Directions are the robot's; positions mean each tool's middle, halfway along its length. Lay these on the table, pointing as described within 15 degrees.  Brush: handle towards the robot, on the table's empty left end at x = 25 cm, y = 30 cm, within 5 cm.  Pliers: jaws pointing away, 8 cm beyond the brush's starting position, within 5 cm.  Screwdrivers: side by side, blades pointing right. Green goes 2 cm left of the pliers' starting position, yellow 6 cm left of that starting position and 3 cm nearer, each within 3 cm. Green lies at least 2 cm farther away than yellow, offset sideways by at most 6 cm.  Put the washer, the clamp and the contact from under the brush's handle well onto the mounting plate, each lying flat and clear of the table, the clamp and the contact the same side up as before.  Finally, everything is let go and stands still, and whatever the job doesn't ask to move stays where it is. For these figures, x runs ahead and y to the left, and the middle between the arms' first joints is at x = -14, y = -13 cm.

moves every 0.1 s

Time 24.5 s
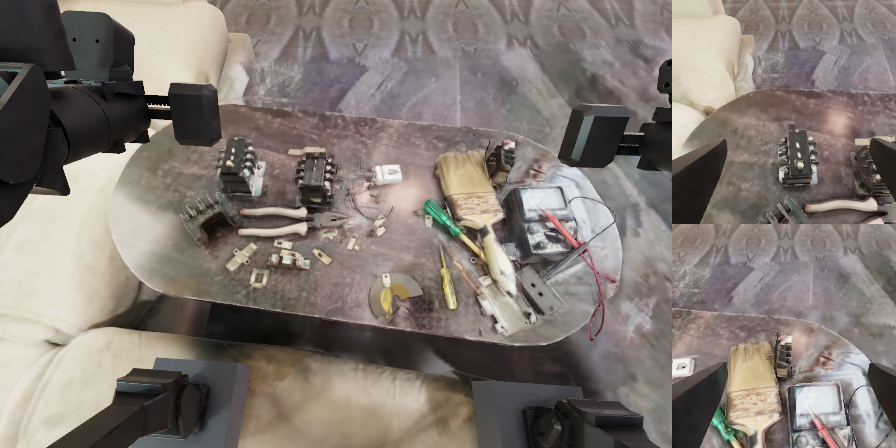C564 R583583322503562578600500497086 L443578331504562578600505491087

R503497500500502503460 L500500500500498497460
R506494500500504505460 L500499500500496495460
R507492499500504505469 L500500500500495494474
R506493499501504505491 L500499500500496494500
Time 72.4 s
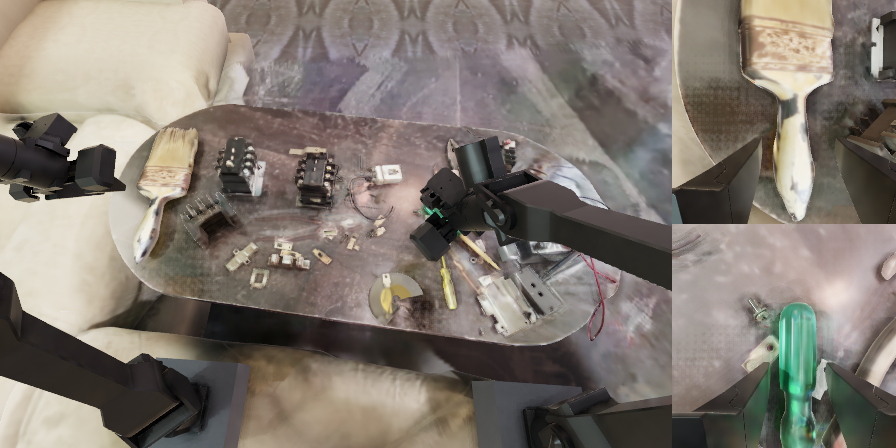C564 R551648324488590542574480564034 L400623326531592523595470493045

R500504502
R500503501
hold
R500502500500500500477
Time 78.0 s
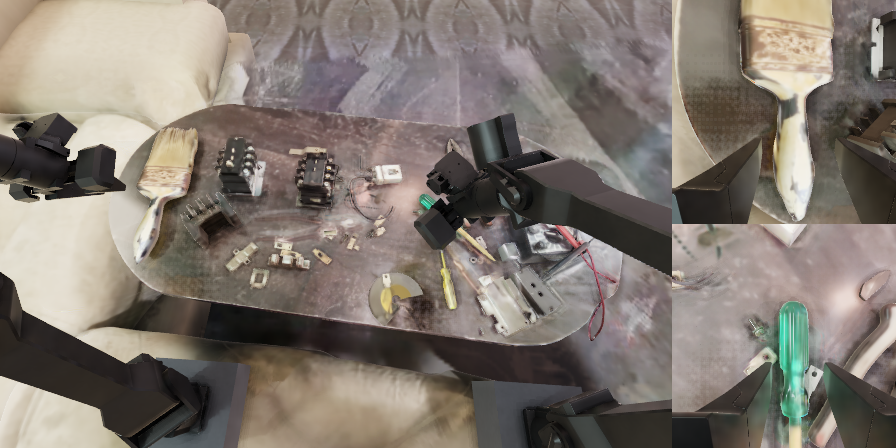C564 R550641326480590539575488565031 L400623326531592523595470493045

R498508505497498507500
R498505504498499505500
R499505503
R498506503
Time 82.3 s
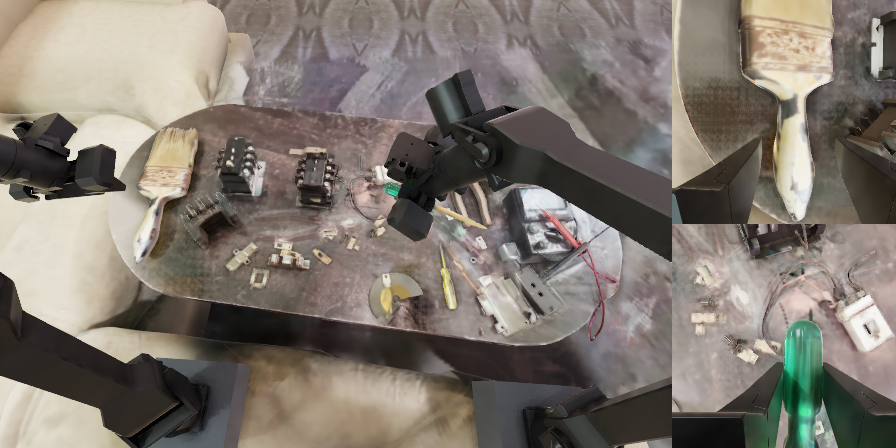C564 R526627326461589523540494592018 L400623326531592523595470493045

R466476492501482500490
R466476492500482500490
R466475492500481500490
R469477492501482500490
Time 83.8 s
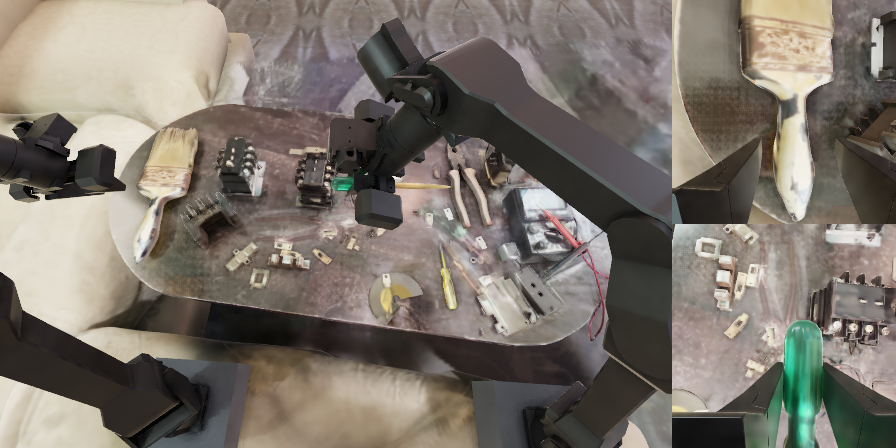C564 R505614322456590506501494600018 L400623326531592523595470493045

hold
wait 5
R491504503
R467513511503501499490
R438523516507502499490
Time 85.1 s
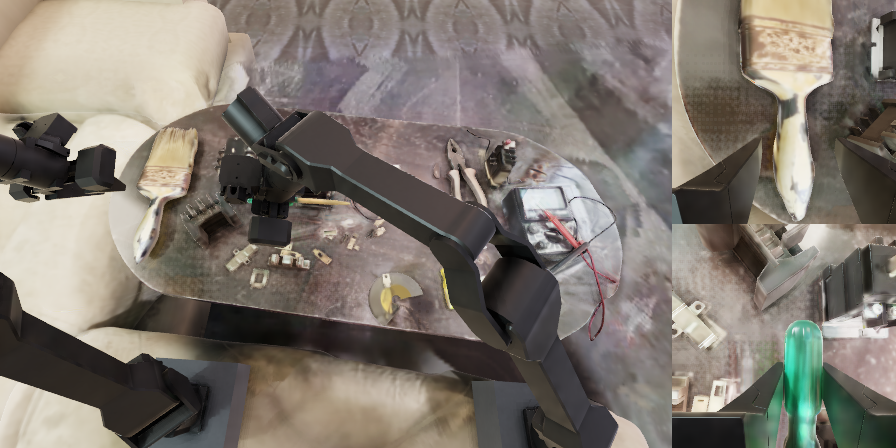C564 R465631325456587521504479598018 L400623326531592523595470493045

R478509498503501502490
R496501501
hold
hold
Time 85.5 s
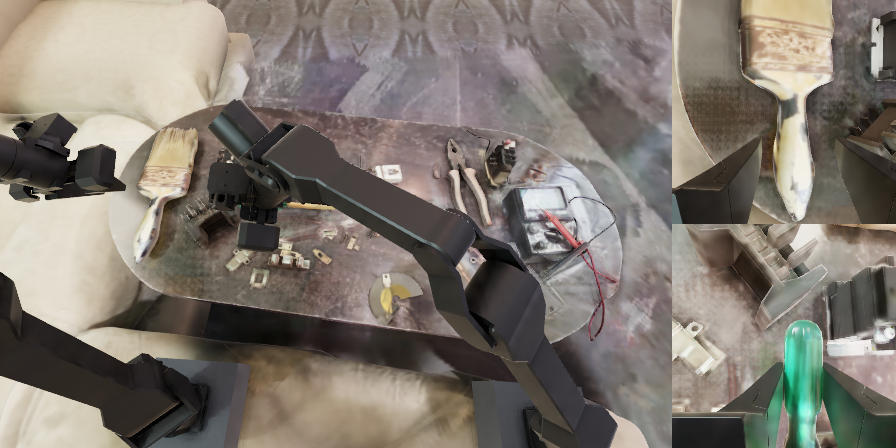C564 R462633325455586523505477597018 L400623326531592523595470493045

hold
hold
R500505503
R499511505
R499510504499500499490
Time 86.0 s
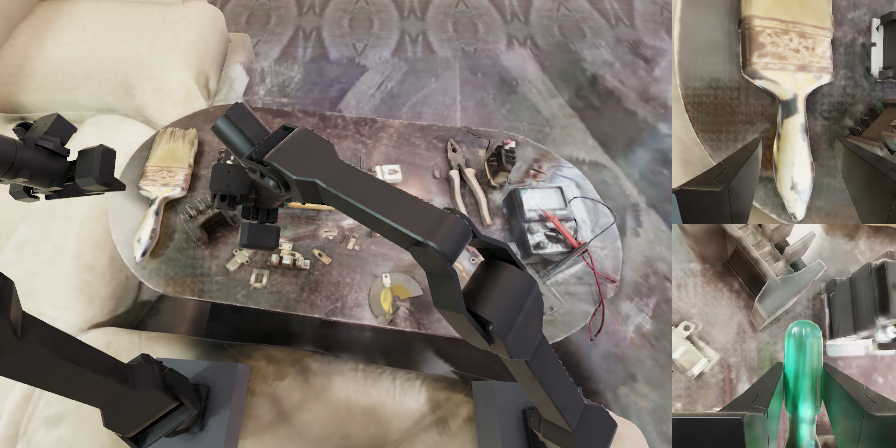C564 R462635327455586523506477597018 L400623326531592523595470493045

R499510504
R499509504
R498511504
R499507502
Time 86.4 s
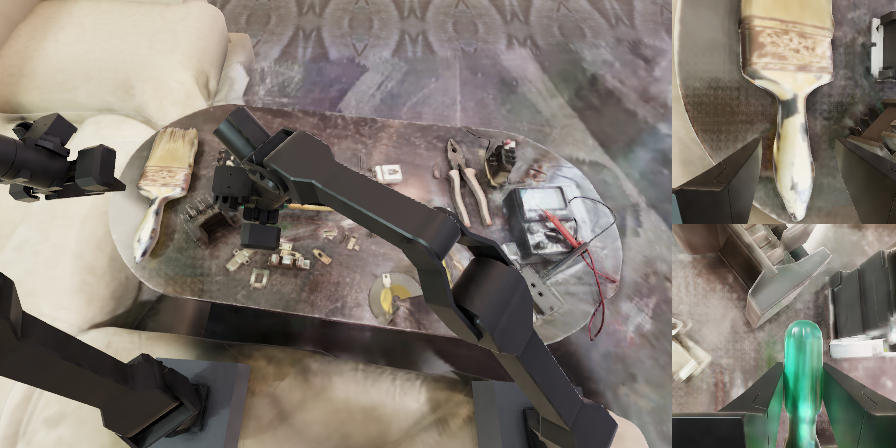C564 R461639328456587523505477597018 L400623326531592523595470493045

R500507502
R499507502
R499508503
R499507503
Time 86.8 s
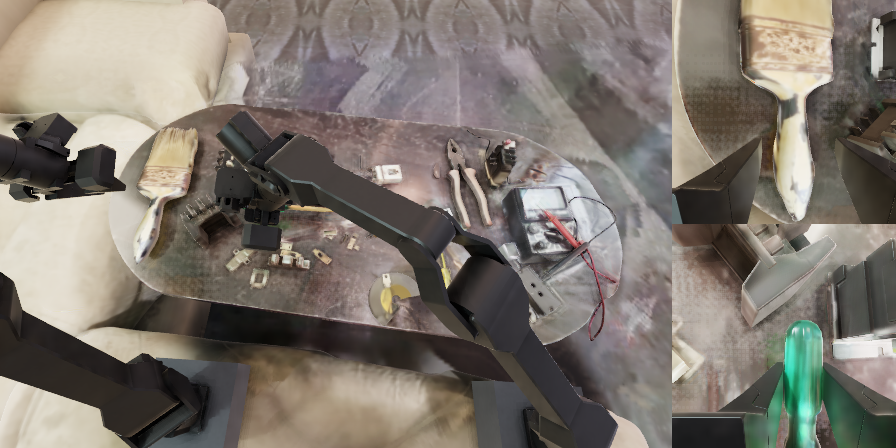C564 R461641329456587523505477597018 L400623326531592523595470493045

R499505502
R500505502
R499505501
R500506501499500499490
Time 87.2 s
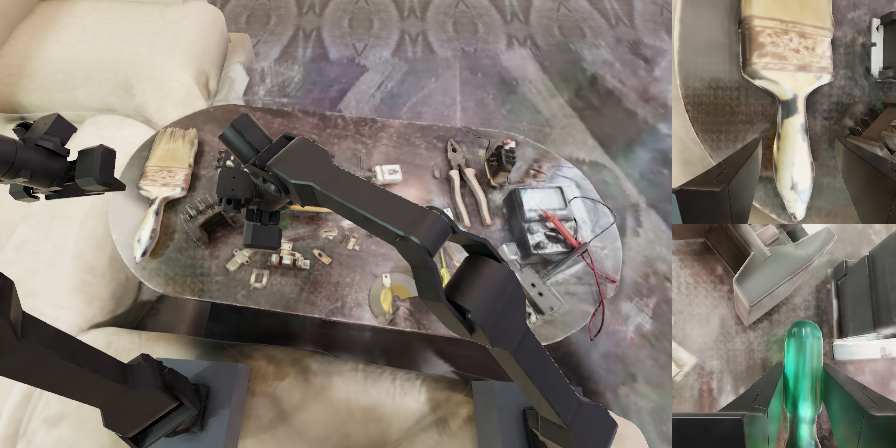C564 R461643329456587523505477597018 L400623326531592523595470493045

R500506501
R499505501
R499505501
R499504501
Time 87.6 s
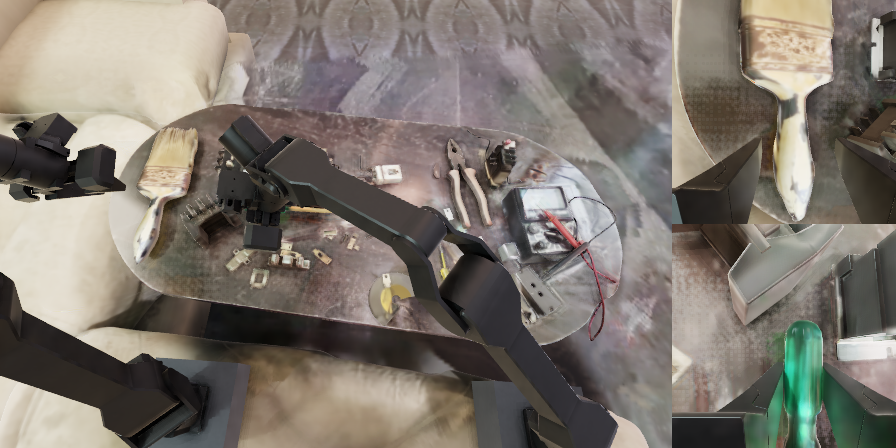C564 R461645330456587522505478597018 L400623326531592523595470493045

R500505501
R500505501
R499506500
R500505500
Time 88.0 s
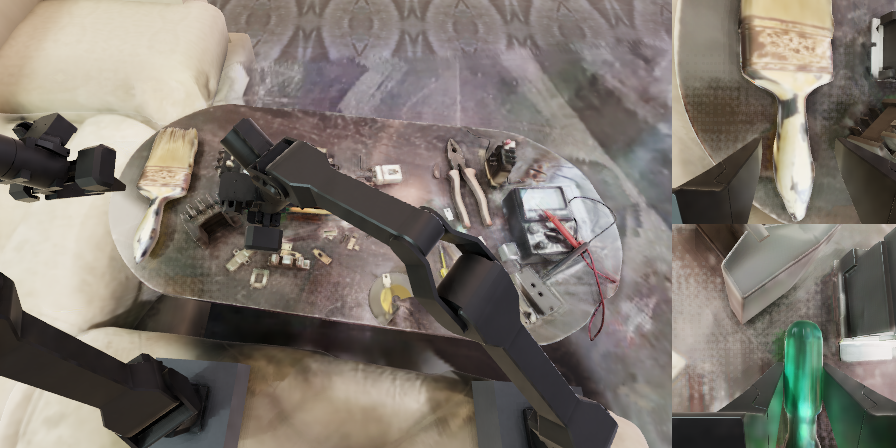C564 R461647330456587522505478597018 L400623326531592523595470493045

R500505499
R499504500
R499502500
hold
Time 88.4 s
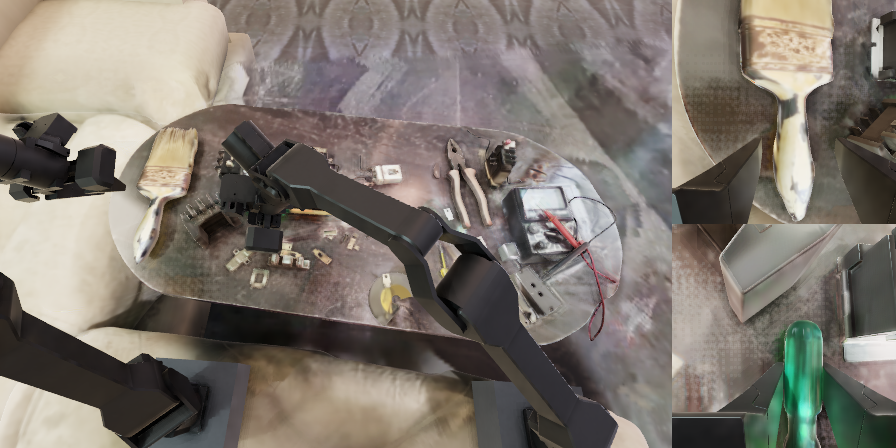C564 R461648330456587522505478597018 L400623326531592523595470493045

hold
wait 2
R500501499500500500514
R500500500500500500513
R501499500500500500511
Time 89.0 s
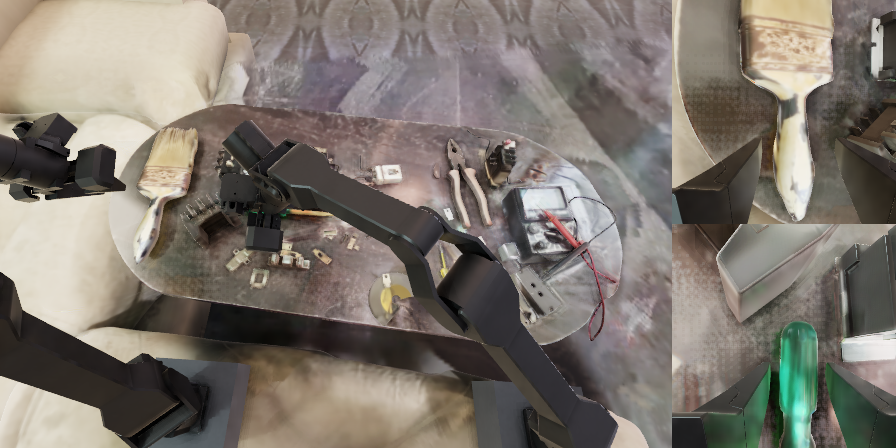C564 R461648330456587522505478597031 L400623326531592523595470493045

hold
R506492496
R510483494
R513480491500505500500
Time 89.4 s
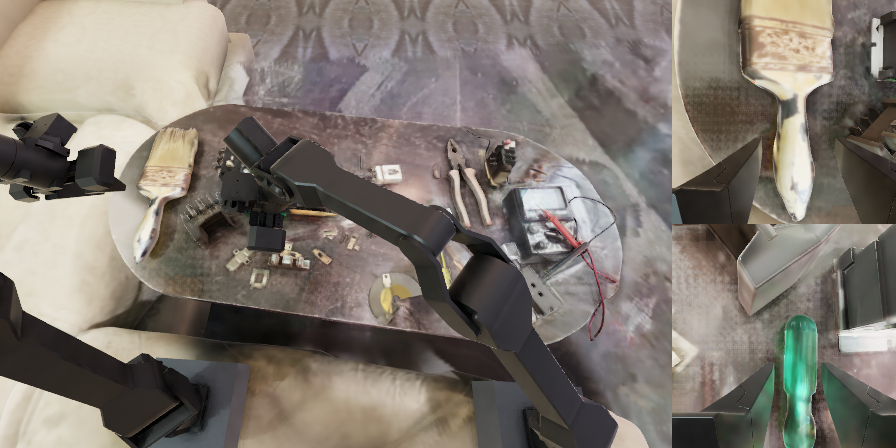C564 R463643328456587522506478597029 L400623326531592523595470493045

R515482487499509500500
R518483483499515500500
R520483481499518500500
R513489486499513500500
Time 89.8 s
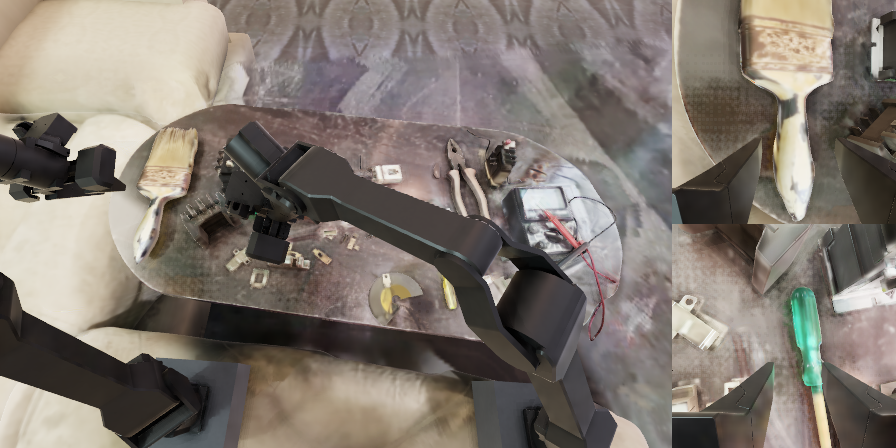C564 R470636322462587530525478594029 L400623326531592523595470493045

R507495493500507500500
R504498496500503500500
R504498496500503500500
R504497497500503500500
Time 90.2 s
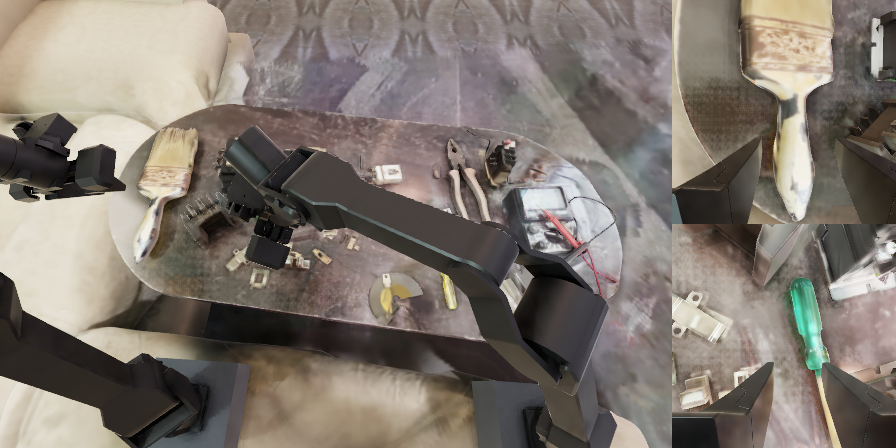C564 R472634320463587532530478593029 L400623326531592523595470493045

R504497498
R503498497500503500500
R503498497
R503498497500503500500
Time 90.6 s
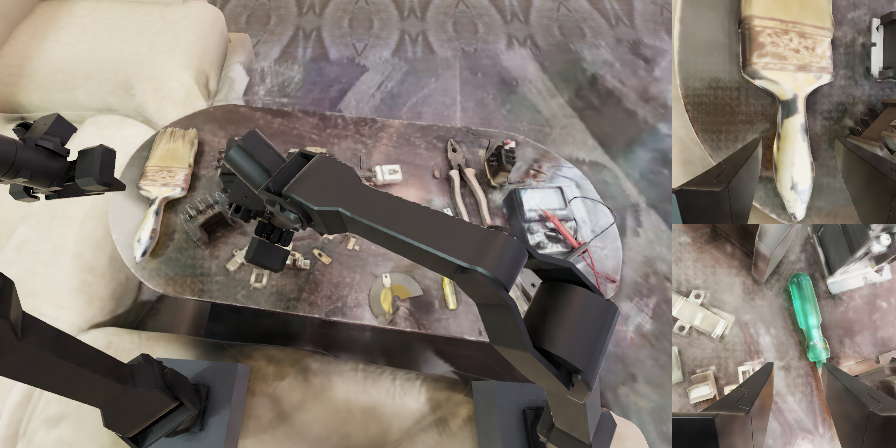C564 R473634319464587534533478592029 L400623326531592523595470493045

R503498498
R502499498500502500500
R502498498499502500500
R503498498499503500500
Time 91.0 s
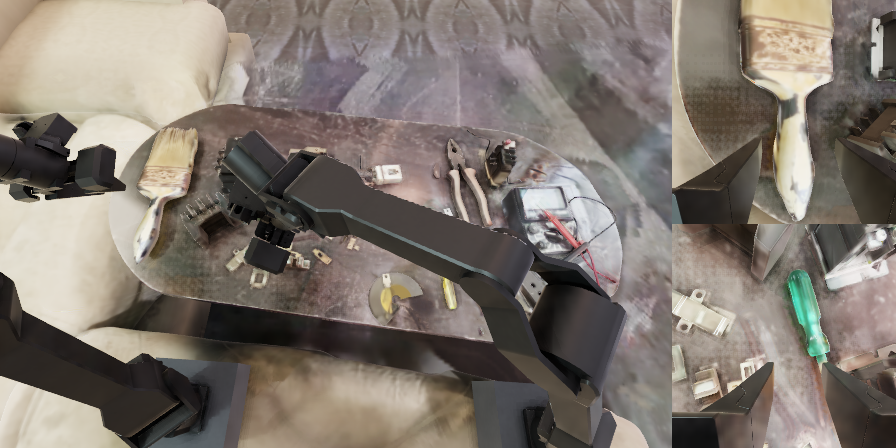C564 R474633318465587534536478591029 L400623326531592523595470493045

R503497498
R503498497500503500500
R502499498
hold
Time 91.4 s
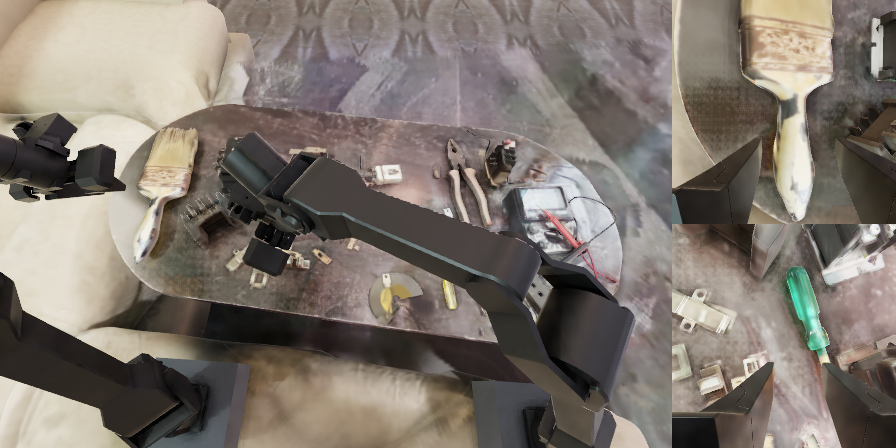C564 R475632317466587535539479590029 L400623326531592523595470493045

hold
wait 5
R510505501497503499500
R537513503490511496500
R573524502479523492500
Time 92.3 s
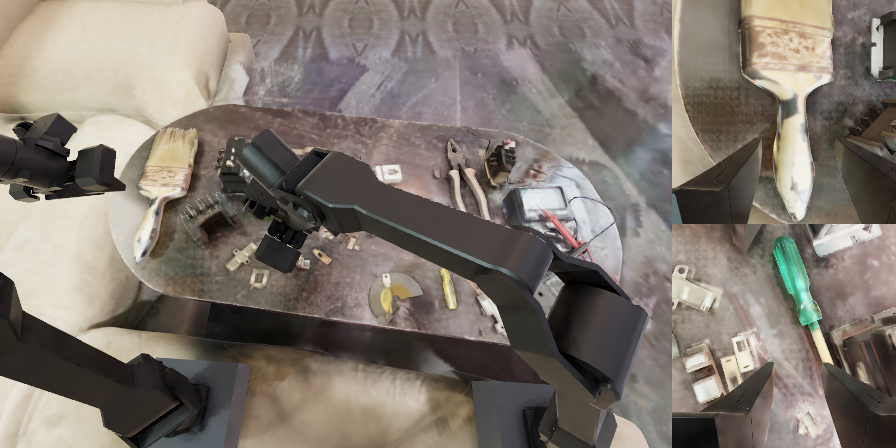C564 R485635317473591531547485587029 L400623326531592523595470493045

R601528495471535489500
R616526479466543487500
R616519462464546487500
R603509450464547488500
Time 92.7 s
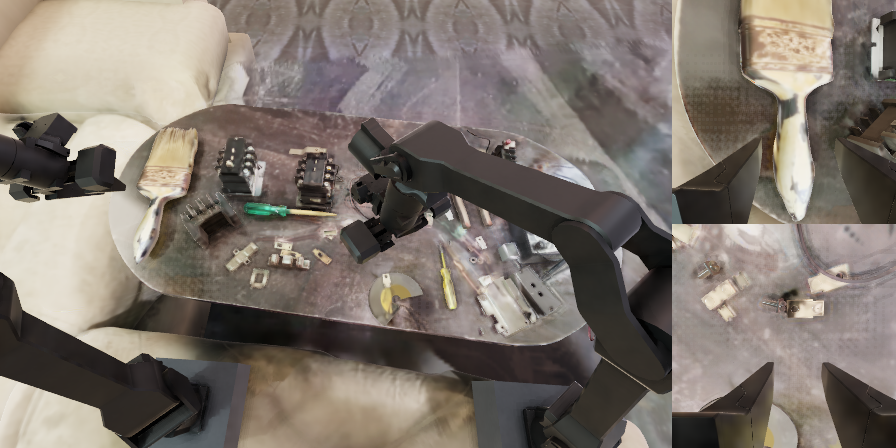C564 R524642308497600499584503554029 L400623326531592523595470493045

R583500446468543488500
R559494452474534490500
R533494469484521494500
R512497487494509498500
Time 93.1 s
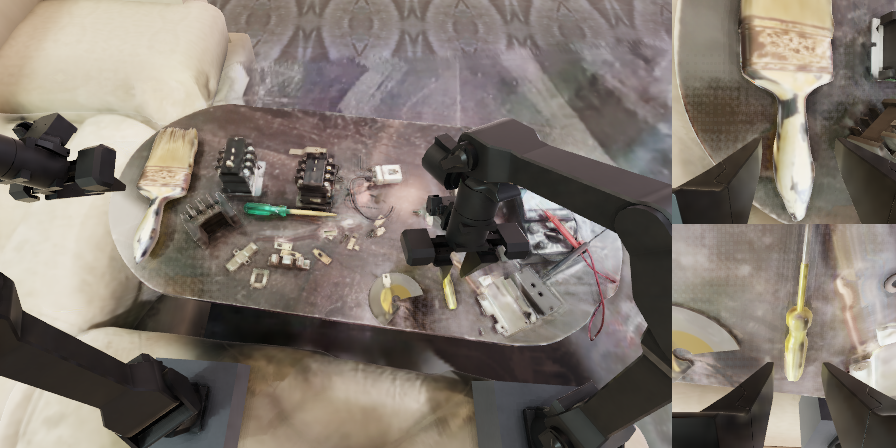C564 R549639289501593463600501506029 L400623326531592523595470493045

R502499497
hold
hold
hold
R500504499
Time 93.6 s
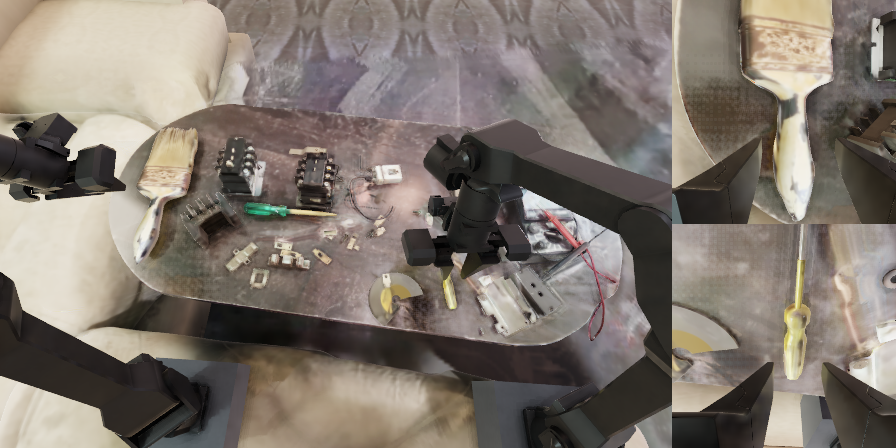C564 R549639289501593464600501505029 L400623326531592523595470493045

R501507498
R500508497
R500508497499500500500
R500507497
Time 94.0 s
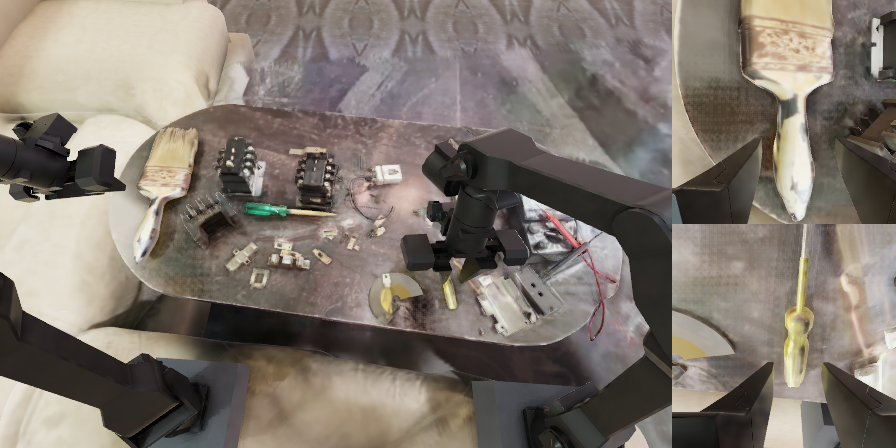C564 R549642288501593463600501505029 L400623326531592523595470493045

R500506499
R500506499499501499500
R500505499
R500505498
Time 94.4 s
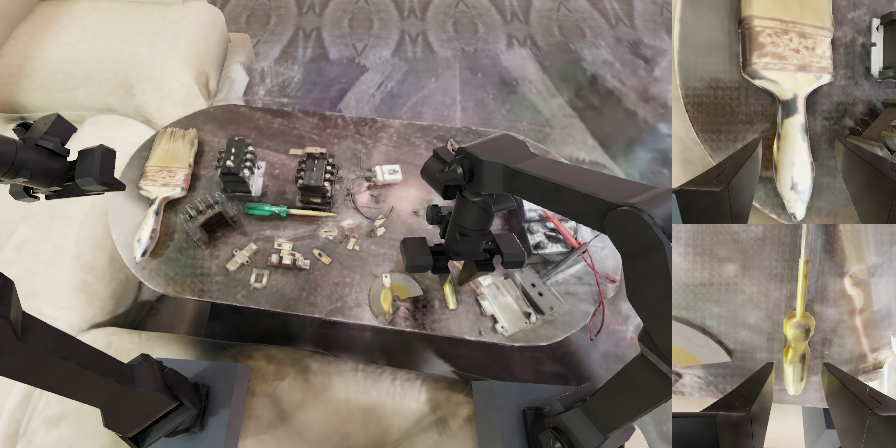C564 R549644287501593462600500504029 L400623326531592523595470493045

R500505498
R500505498
R500505498
R500504499
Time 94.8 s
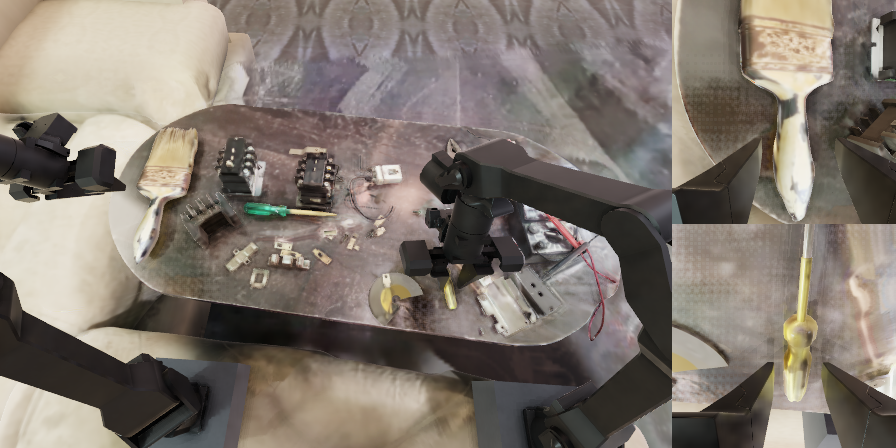C564 R549645287501593462600501504029 L400623326531592523595470493045

R500504498
R500505498
R500505499
R500505499499500500500
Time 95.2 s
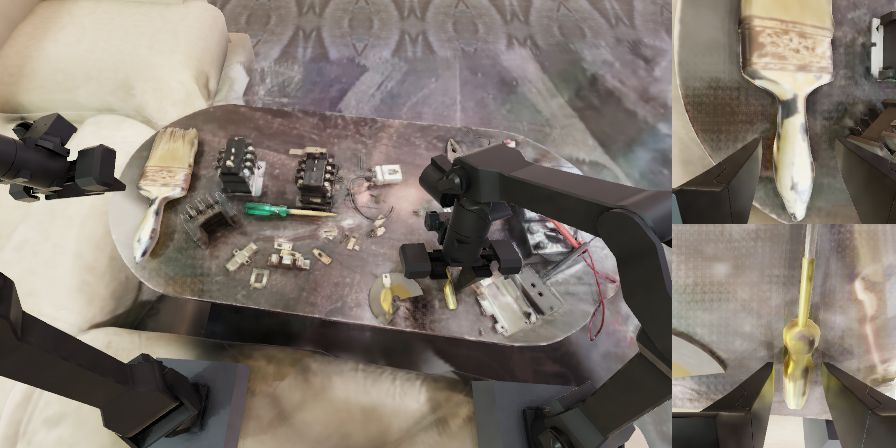C564 R549647286501593462600501504029 L400623326531592523595470493045

R500503499
hold
hold
R500501499500500500478
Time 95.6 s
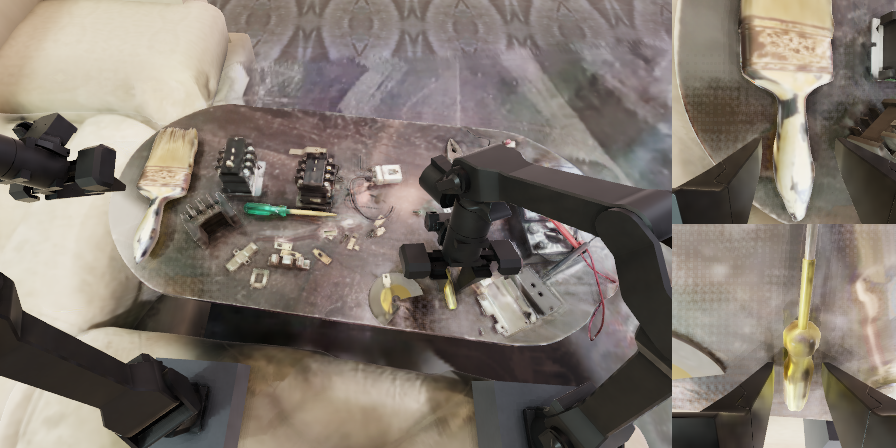C564 R549647286500592462600501504023 L400623326531592523595470493045

R500501499500500500478
R501502499499500500489
R501501500499500500494
R501501500500501499494
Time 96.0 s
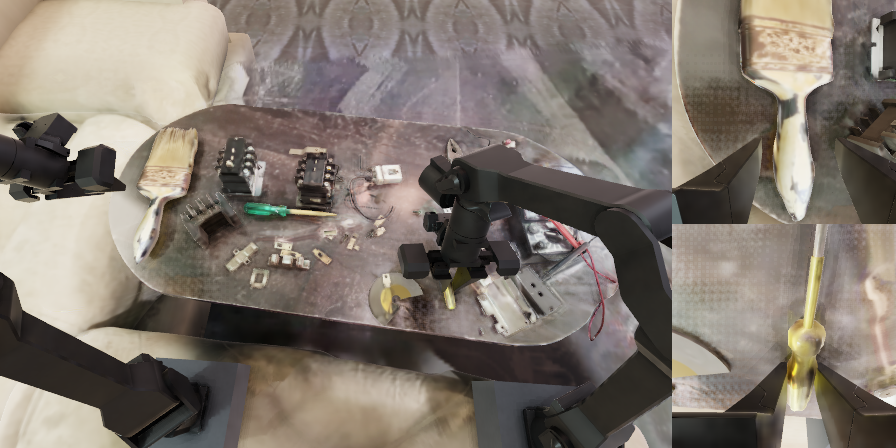C564 R548647286499592461600502504013 L400623326531592523595470493045

R501501500500500499494
hold
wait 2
R501501499
R501492499
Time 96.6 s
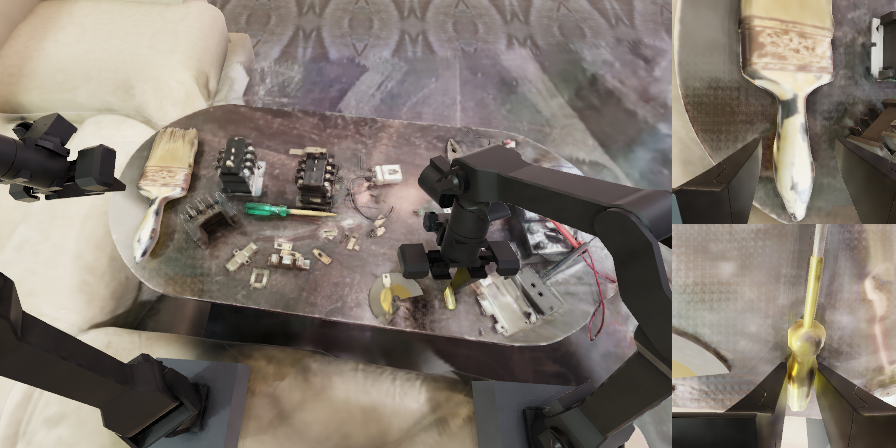C564 R548647286500592461600502503013 L400623326531592523595470493045

R501483500
R495478502501503500490
R490478503501507500490
R481479506500513500490
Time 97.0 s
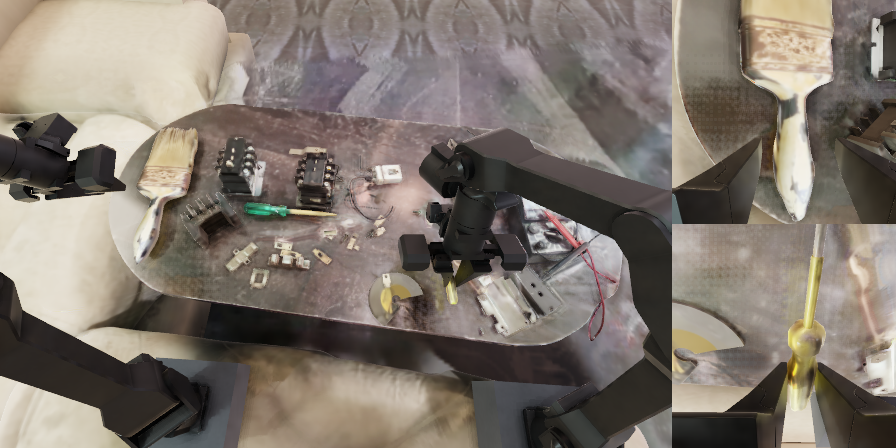C564 R546639287499592462600500497013 L400623326531592523595470493045

R475480508500517501490
R471479509500519501490
R471480509500519501490
R474482508500517500490
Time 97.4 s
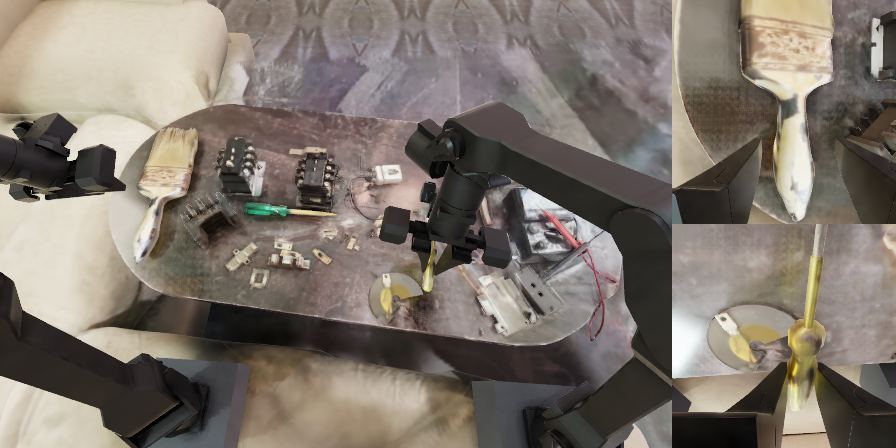C564 R535631290489592464596501472013 L400623326531592523595470493045

R477484507500514500490
R487491504497526493490
R496497501494539486490
R500500500492546482490
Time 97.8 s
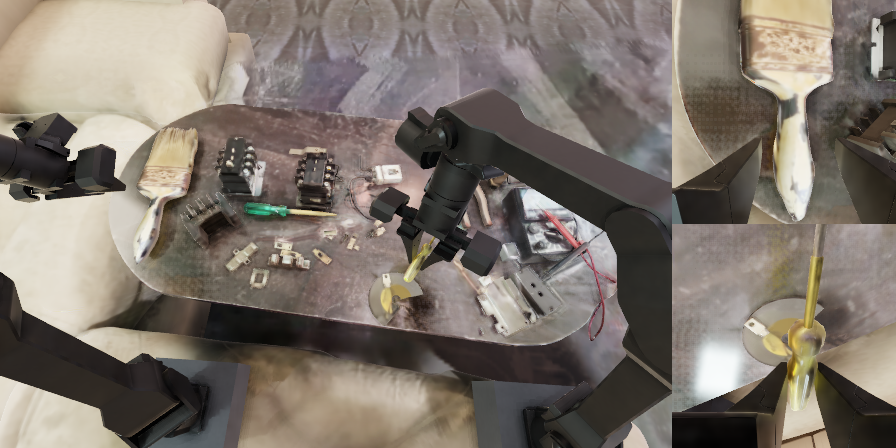C564 R529628292486593465575487436013 L400623326531592523595470493045

R500500501493546483490
R500500500493546483490
R500500500493545483490
R500499500495527490490
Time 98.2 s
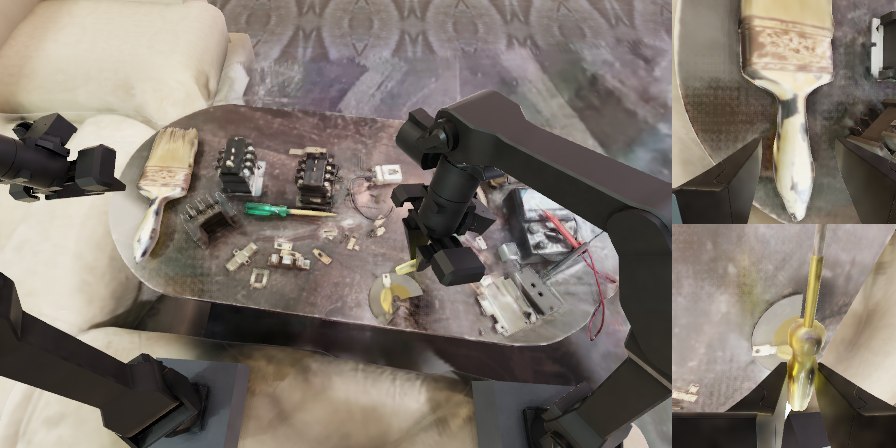C564 R528629293487593465521468408013 L400623326531592523595470493045

R500499500498509497490
hold
hold
hold
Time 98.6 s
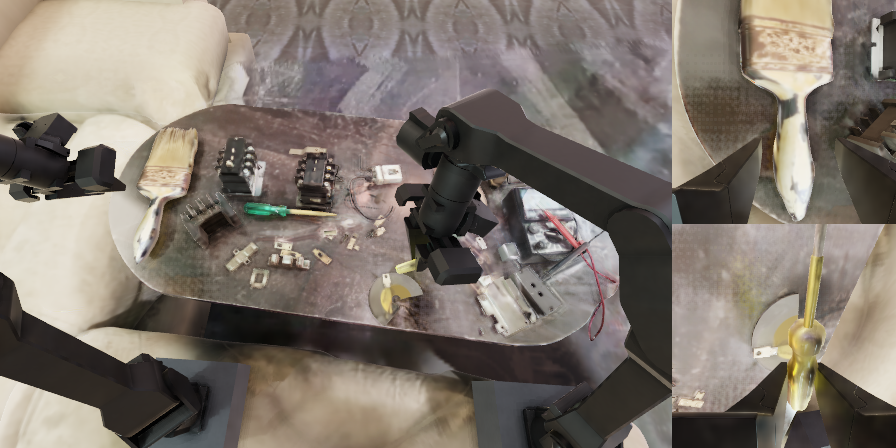C564 R528629293487593465517467407013 L400623326531592523595470493045

hold
R493501506503500500490
R476505520508501500490
R451508536515504501490
R427510547520507504490
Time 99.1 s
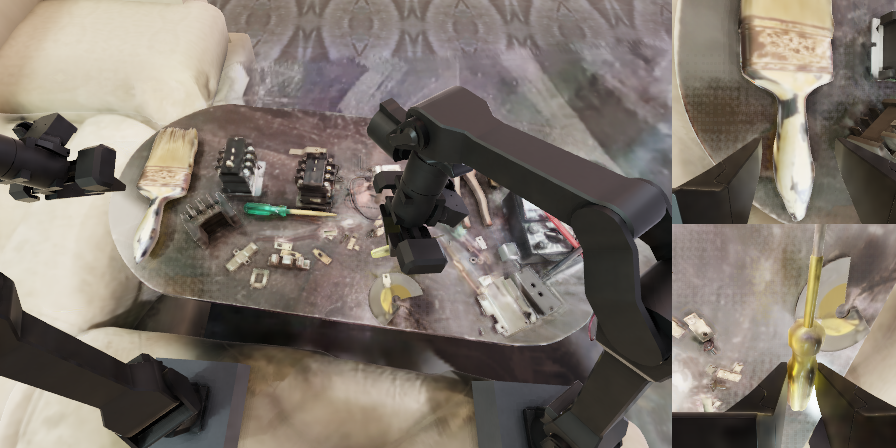C564 R515631303485597479514481403013 L400623326531592523595470493045

R407507548522508509490
R394502541522510514490
R390496528519510517490
R399493515515509518490
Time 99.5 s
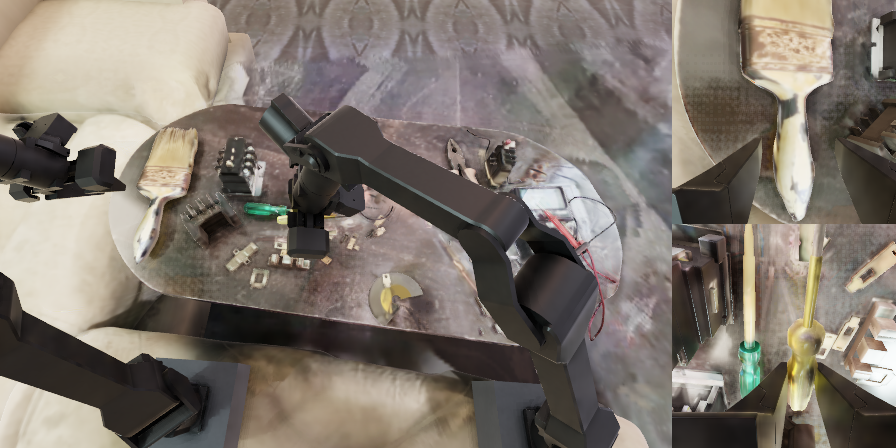C564 R473633317466594509502510401013 L400623326531592523595470493045

R420492504510507516490
R451493500506504510490
R481497500502502504490
R497500501
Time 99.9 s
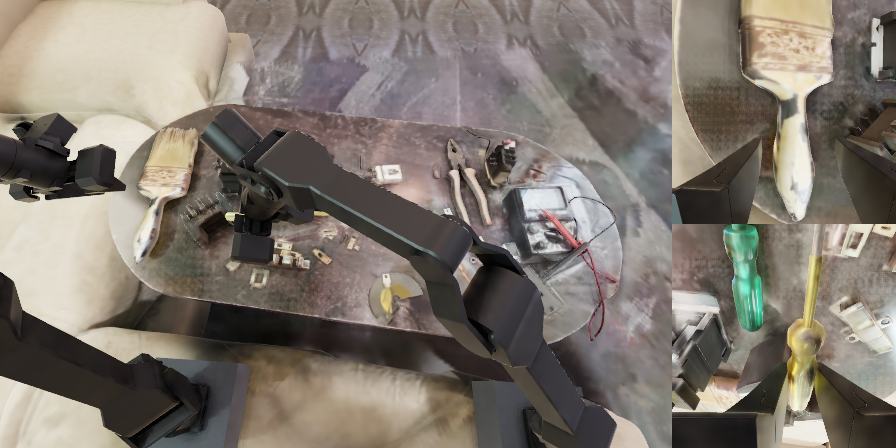C564 R455631317456588518495518402013 L400623326531592523595470493045

hold
hold
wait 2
R501507500
R501512500499500499490
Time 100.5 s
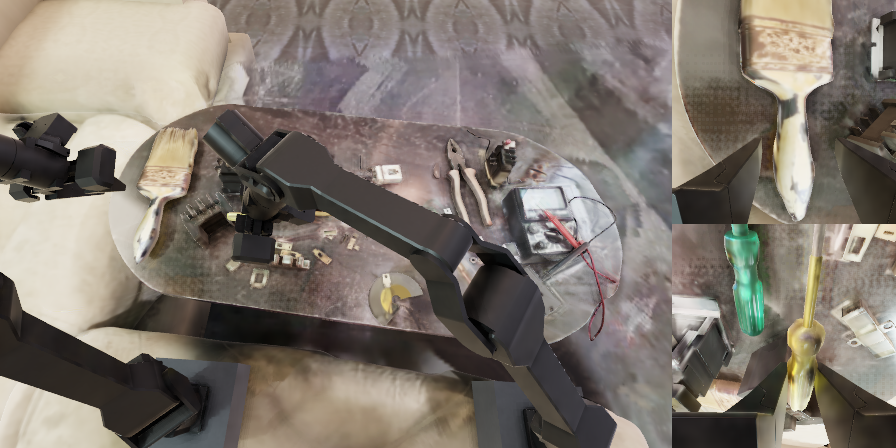C564 R456633318456588518495517402013 L400623326531592523595470493045

R500512500
R499510500499500499490
R499510500
R500510501499500498490
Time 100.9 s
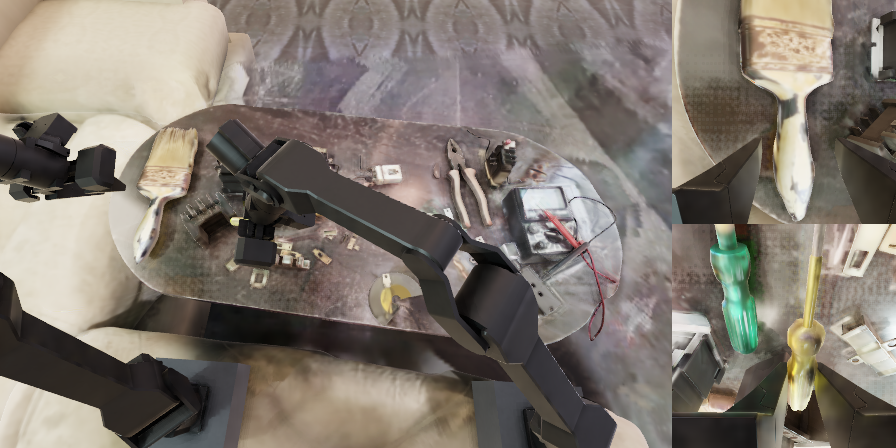C564 R456637318458589517495516401013 L400623326531592523595470493045

R500509501
R500505500
R500505500
R500506500
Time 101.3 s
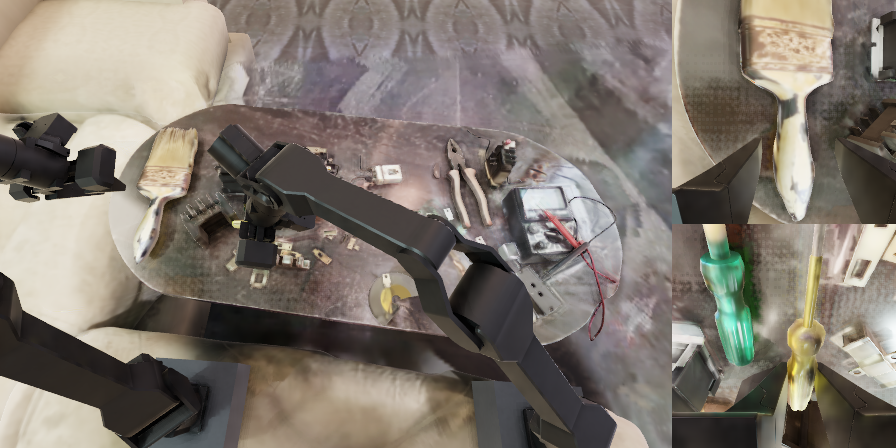C564 R456640318459590516495515401013 L400623326531592523595470493045

R500506500500500499490
R500505500
R500505501
R500505500
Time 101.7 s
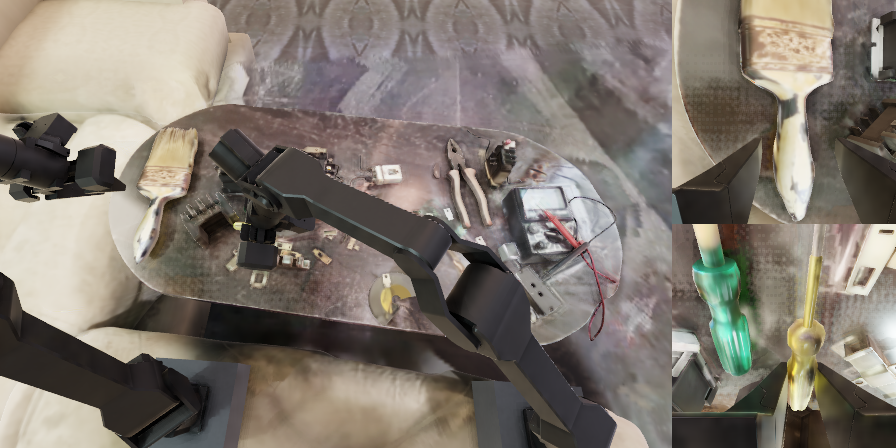C564 R456642318460590516495516401013 L400623326531592523595470493045

R500504500499500499490
R500503500
R500503500
R500504501
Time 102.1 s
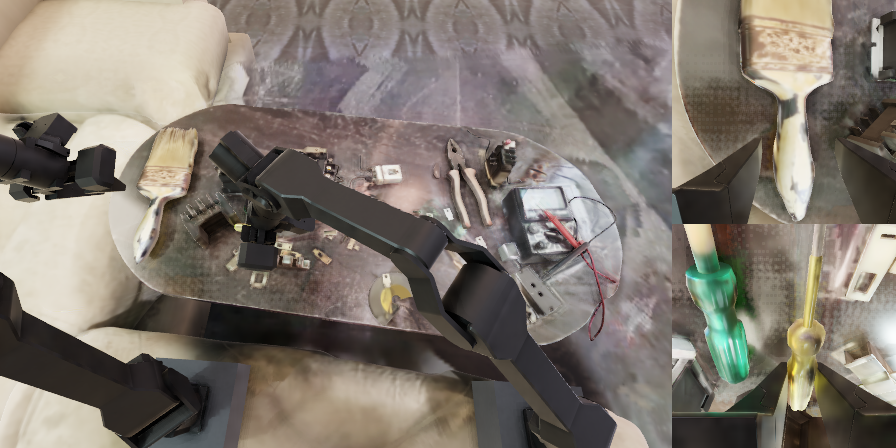C564 R456644318460591515495515401013 L400623326531592523595470493045

R500505500
R500505500
R500504500
R500504500499500499490
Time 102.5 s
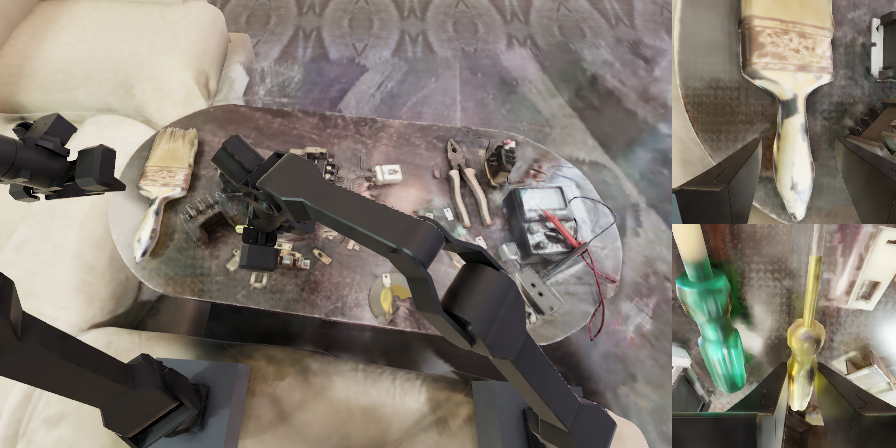C564 R456646318461591515495515401013 L400623326531592523595470493045

R500505500
R500503500
hold
hold
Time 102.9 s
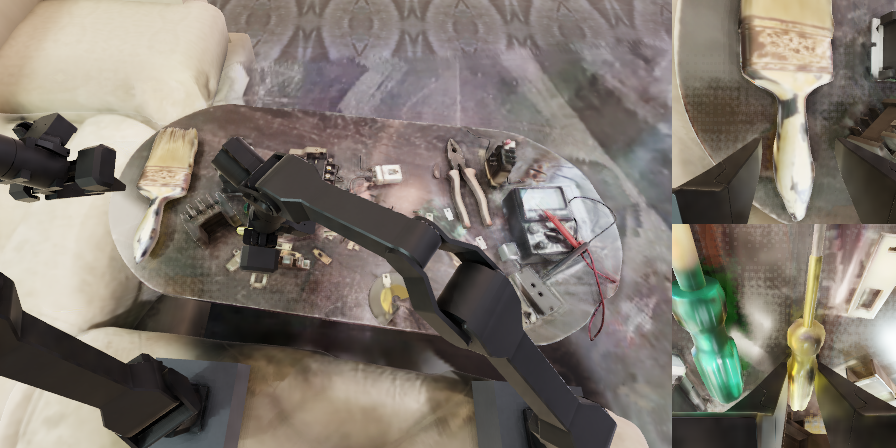C564 R456647317462591515496514401013 L400623326531592523595470493045

hold
hold
R500499500500500500514
R500499501500500500511
R500498500500500500510
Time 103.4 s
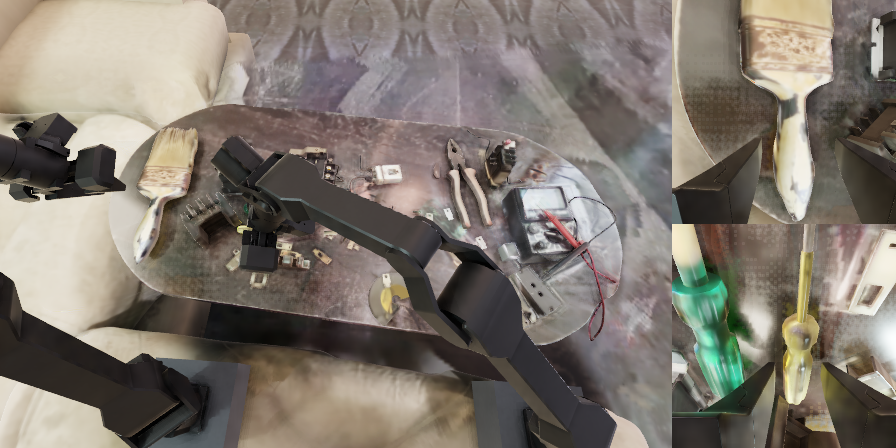C564 R456646318461591515495514401024 L400623326531592523595470493045

R501498500
R505492499
R508484498
R513482495500497500500
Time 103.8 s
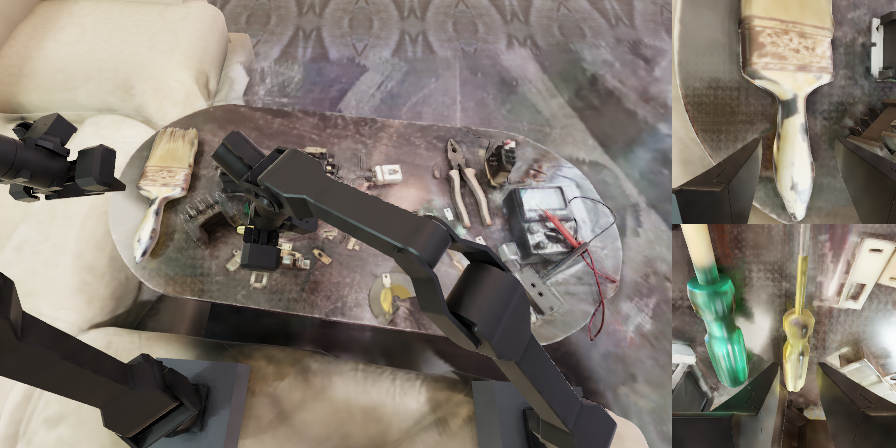C564 R458642317462591515496514401023 L400623326531592523595470493045

R515482494500494500500
R519483491500488499500
R523483489500484499500
R525483488501482500500
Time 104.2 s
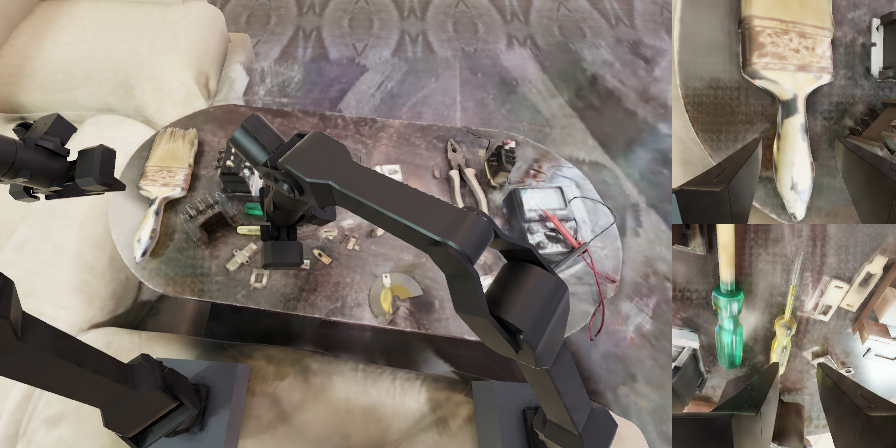C564 R466635313460591508513514402023 L400623326531592523595470493045

R525485489501483500500
R521486491500485499500
R518488491500487499500
R510493495510473500500
